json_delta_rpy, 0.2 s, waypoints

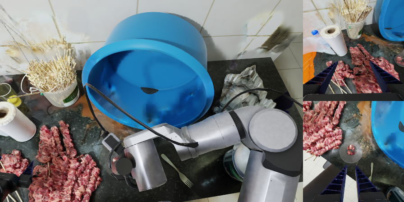R 290 -29 202, 21 17 -96, 64 -77 0, 27. L 343 331 196, 80 -19 -58, -25 -97 -2, 103. Camera 152 -9 959, 43 -17 -89, -15 -98 12

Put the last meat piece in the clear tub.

{"done": true}
